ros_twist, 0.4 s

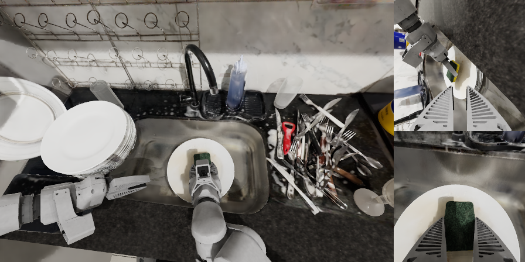R 603 -103 82, 66 11 -74, 18 -98 1, 65. L 501 80 195, 41 -67 -63, -36 51 -78, 29. Camera 406 -132 717, 49 9 -87, 9 -99 -6

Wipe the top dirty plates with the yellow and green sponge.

right_twist: {linear: {x: -0.006, y: 0.004, z: -0.044}, angular: {x: 0.00, y: 0.00, z: 0.00}}
right_gripper: {position: 0.060}
left_twist: {linear: {x: 0.020, y: 0.004, z: -0.040}, angular: {x: 0.10, y: 0.01, z: -0.10}}
left_gripper: {position: 0.030}
